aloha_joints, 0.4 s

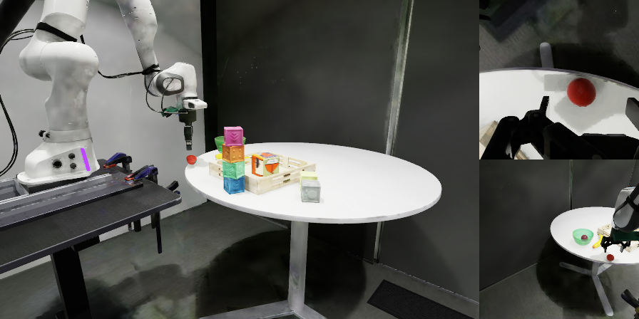R joints 22 19 -18 -146 18 162 26, 452 -3 75, 1 -1 -100, 62 79 -1, 88. Camera -281 -1018 355, 69 67 -26, 70 -72 0
[0.377, 0.324, -0.319, -2.540, 0.317, 2.834, 0.451, 1.00]

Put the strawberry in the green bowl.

[0.280, 0.456, -0.210, -2.492, 0.393, 2.931, 0.342, 1.00]
